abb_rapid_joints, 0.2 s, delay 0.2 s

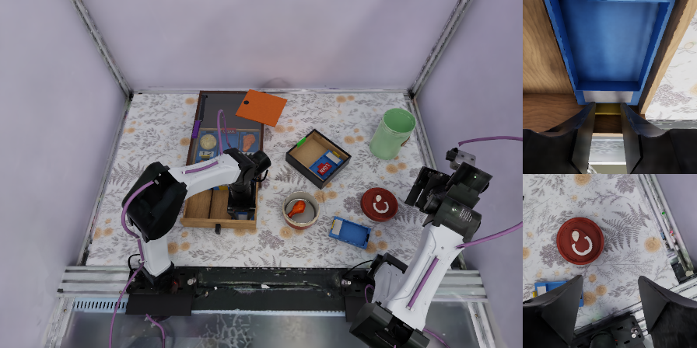R joints -36 44 53 -56 -7 -8, 175 -409 216, 63 -29 -72, -42 -91 0, 64. L joints -45 107 71 -57 3 -44, 190 80 52, -5 1 -100, -1 -100 -1, 29. Camera -174 -3 966, 49 3 -87, 1 -100 -2
T_ROB_R: MoveAbsJ [-35.9,43.7,53.1,-56.0,-7.5,-7.7], vmax, fine, tool0;
T_ROB_R: g_MoveTo 63.7;
T_ROB_L: MoveAbsJ [-44.6,106.8,71.1,-57.1,3.3,-43.5], vmax, fine, tool0;
T_ROB_L: g_MoveTo 29.2;

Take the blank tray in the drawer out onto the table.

T_ROB_R: g_MoveTo 64.2;
T_ROB_L: MoveAbsJ [-44.2,104.6,77.2,-65.4,3.2,-43.1], vmax, fine, tool0;
T_ROB_L: g_MoveTo 0.0;
